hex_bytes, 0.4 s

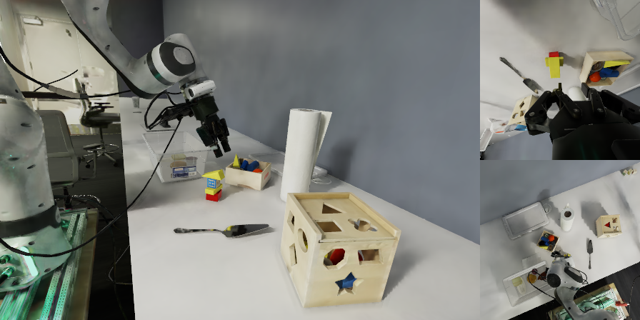R -42 206 706, 42 90 -13, 37 -4 93, 53. Camera 350, 1 31 95, 100 -5 0

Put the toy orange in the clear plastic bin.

721A549127869568234CE
